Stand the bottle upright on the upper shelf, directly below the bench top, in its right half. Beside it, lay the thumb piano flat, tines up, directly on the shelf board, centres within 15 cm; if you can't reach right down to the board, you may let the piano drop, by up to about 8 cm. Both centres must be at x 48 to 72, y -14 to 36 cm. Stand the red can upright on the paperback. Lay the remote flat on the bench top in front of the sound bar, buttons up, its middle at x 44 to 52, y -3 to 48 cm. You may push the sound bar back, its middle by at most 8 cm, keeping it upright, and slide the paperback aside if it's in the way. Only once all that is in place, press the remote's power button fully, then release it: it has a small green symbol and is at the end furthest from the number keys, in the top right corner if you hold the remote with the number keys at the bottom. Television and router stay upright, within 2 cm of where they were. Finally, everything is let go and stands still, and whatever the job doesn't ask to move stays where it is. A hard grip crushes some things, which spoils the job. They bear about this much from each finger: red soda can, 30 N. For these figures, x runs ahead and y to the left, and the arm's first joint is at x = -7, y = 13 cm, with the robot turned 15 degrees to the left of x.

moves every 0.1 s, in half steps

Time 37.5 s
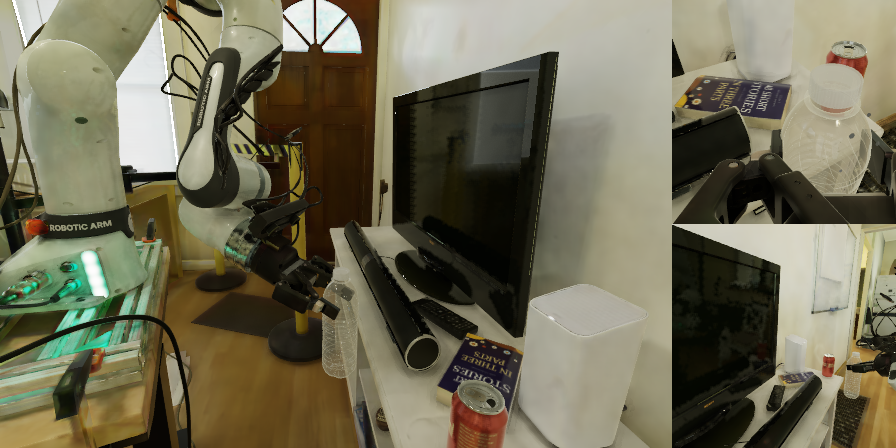C515 R505571373585540465461501408060e446428420

R506576545494496495490
R509564535494498495490
R507570536495498496490
R508574539496496495490
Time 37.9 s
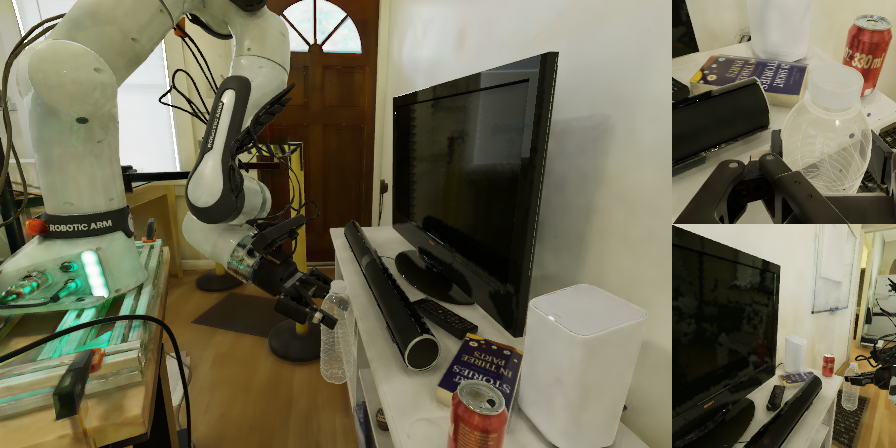C515 R504580380586540468464501407060e449436427

R506580545495496494490
R506568535495498494490
R505572536494496495490
R503576538494496495490
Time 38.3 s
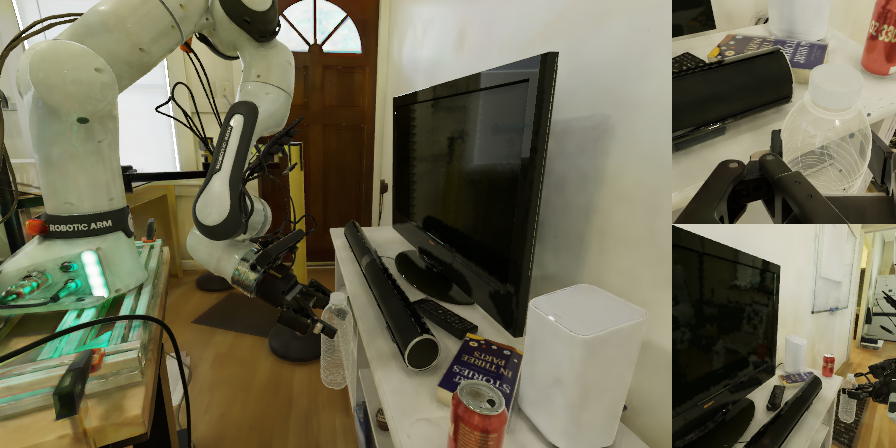C515 R504589387587540471467501405060e452446433

R504582544494496495490
R504568534495498494490
R503572535495496494490
R501576538495496494490
